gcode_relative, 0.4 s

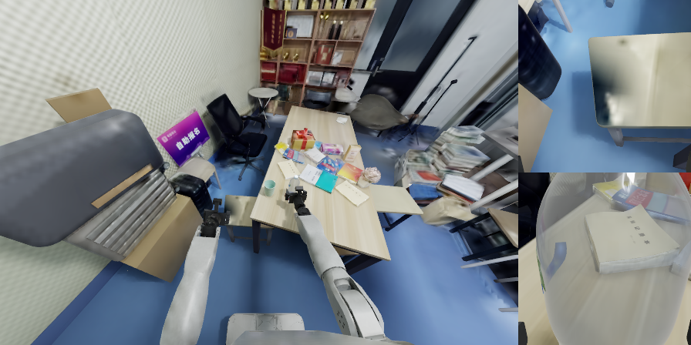R 772 -185 106, 99 5 -16, 5 -100 1, 89. L 587 278 129, 77 5 -64, -4 -99 -13, 89. Base. Camera 156 59 875, 71 -1 -70, 0 -100 1

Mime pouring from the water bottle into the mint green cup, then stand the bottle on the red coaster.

T1 G91 G1 X-74.8 Y-8.2 Z10.4 A-0.1 B0.9 C-0.4 S90.0
T2 G91 G1 X0.0 Y0.0 Z0.0 A0.0 B0.0 C0.0 S89.1
